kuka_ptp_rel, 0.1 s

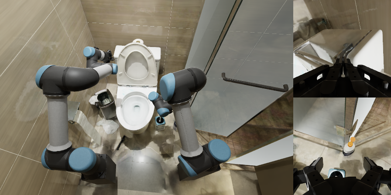R joints -162 -44 120 -162 -124 -263, 459 -202 477, 11 -54 -83, -98 -21 1, 80. L joints -190 -45 83 -167 -106 -72, 835 274 715, 55 -38 -74, 62 -41 67, 2. Camera -186 43 1641, 55 -4 -84, -6 -100 0

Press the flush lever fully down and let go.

R: PTP_REL {A1 -0.13, A2 -0.03, A3 0.39, A4 -0.64, A5 -0.06, A6 -0.44}
R: GRIP(80.5)
L: GRIP(2.0)
